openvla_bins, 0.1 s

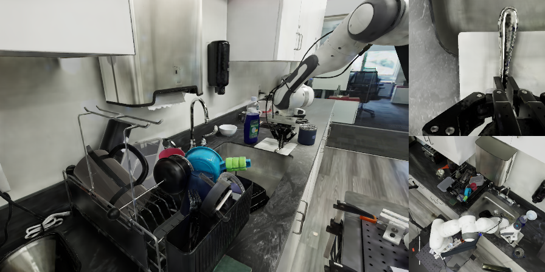R 413 49 1059, 2 94 34, -77 -20 60, 11. Camera 437, -1 -94 -34

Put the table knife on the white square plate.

128 128 128 128 128 127 85
